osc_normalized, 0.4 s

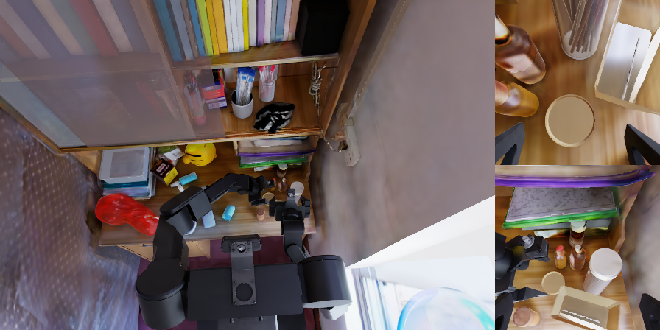R 324 -175 288, 81 -7 -58, -7 -100 2, 99. L 419 -110 87, -3 -62 -78, -100 4 1, 77. Camera -47 -24 1391, 43 -1 -90, -6 -100 -2

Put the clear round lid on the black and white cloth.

[0.004, 0.001, 0.009, 0.001, -0.004, 0.002, -1.00, -0.005, 0.001, 0.006, -0.007, -0.001, 0.005, -0.54]
